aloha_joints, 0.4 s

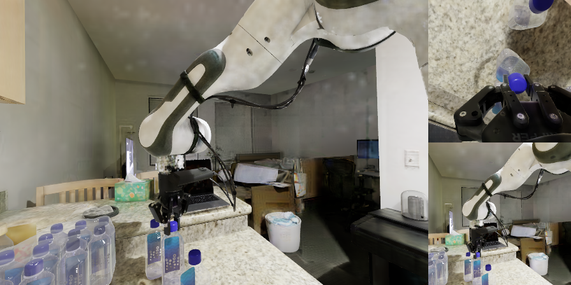R joints 12 8 -7 -120 2 128 -3, 566 53 190, -1 0 -100, -13 99 0, 31. Camera 111 324 434, 71 -70 1, -70 -71 -2
[0.208, 0.143, -0.121, -2.087, 0.034, 2.238, -0.047, 0.35]

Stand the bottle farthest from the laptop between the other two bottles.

[0.217, 0.160, -0.114, -2.121, 0.033, 2.291, -0.036, 0.00]
